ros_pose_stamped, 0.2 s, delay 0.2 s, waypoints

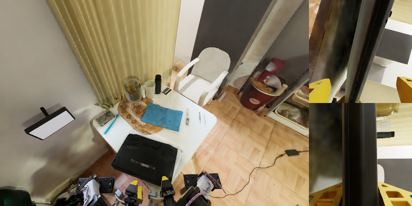R 8 -80 54, 96 18 -20, 21 -8 97, 25. L -17 61 62, 94 -31 -16, 23 20 95, 70. Camera -114 -24 888, 63 -2 -78, -3 -100 0
right_pose: {position: {x: 0.0080, y: -0.0798, z: 0.0537}, orientation: {x: 0.528, y: 0.564, z: 0.509, w: 0.378}}
right_gripper: {position: 0.0253}
left_pose: {position: {x: -0.0167, y: 0.0612, z: 0.0616}, orientation: {x: 0.553, y: 0.526, z: 0.308, w: 0.569}}
left_gripper: {position: 0.0697}

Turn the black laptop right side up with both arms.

right_pose: {position: {x: 0.0074, y: -0.0857, z: 0.0699}, orientation: {x: 0.466, y: 0.592, z: 0.484, w: 0.445}}
right_gripper: {position: 0.0076}
left_pose: {position: {x: -0.0080, y: 0.0856, z: 0.0630}, orientation: {x: 0.571, y: 0.497, z: 0.390, w: 0.524}}
left_gripper: {position: 0.0703}
